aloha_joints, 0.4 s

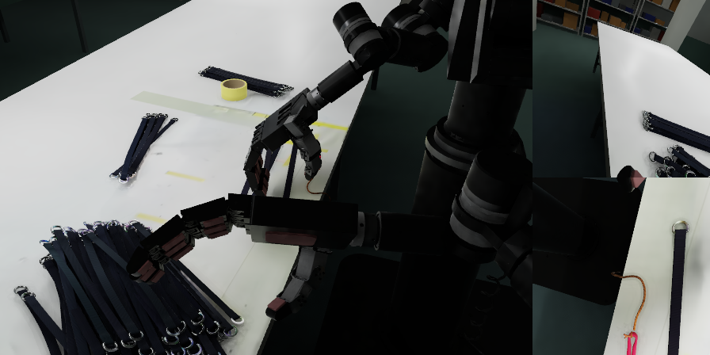R joints 127 -102 -142 -78 -10 74 44, 339 -3 101, 0 77 -64, 43 -58 -69, 104, tips -35 86 167, 34 195 215, 30 222 191, 29 242 160. L joints 95 61 138 119 76 -68 147, 282 479 209, 57 -2 -82, -53 -77 -35, 122, tips -34 -91 164, 69 -223 214, 65 -250 188, 62 -267 155. Camera 134 862 704, 26 -78 -57, -95 -32 0
[1.651, 1.070, 2.411, 2.083, 1.335, -1.192, 2.569, 1.00, -0.034, -0.091, 0.164, 0.069, -0.223, 0.214, 0.065, -0.250, 0.188, 0.062, -0.267, 0.155, 2.223, -1.786, -2.483, -1.357, -0.170, 1.287, 0.763, 0.89, -0.035, 0.086, 0.167, 0.034, 0.195, 0.215, 0.030, 0.222, 0.191, 0.029, 0.242, 0.160]

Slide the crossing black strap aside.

[1.651, 1.070, 2.411, 2.083, 1.335, -1.192, 2.569, 1.00, -0.034, -0.091, 0.164, 0.069, -0.223, 0.214, 0.065, -0.250, 0.188, 0.061, -0.267, 0.155, 2.269, -1.818, -2.462, -1.315, -0.143, 1.288, 0.735, 0.89, -0.035, 0.086, 0.167, 0.033, 0.195, 0.215, 0.030, 0.221, 0.190, 0.029, 0.242, 0.160]
